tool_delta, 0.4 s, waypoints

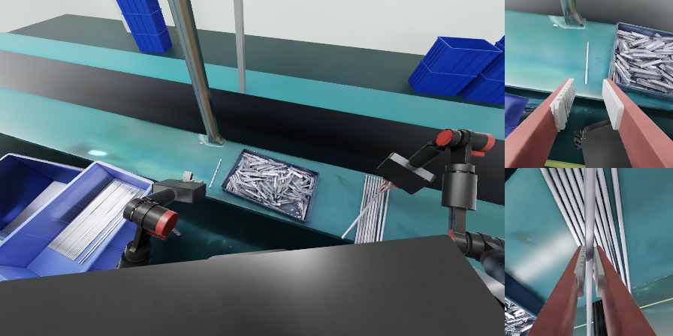R 549 639 348, -1 100 -1, 66 0 -75, 8. L -219 582 343, 15 73 67, 98 -4 -17, 30. Base. Head -6 54. Camera 743, 0 81 58, 100 0 0

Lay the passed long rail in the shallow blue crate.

R500500500500500500492 L475641518474461536501 B500500500 E500499
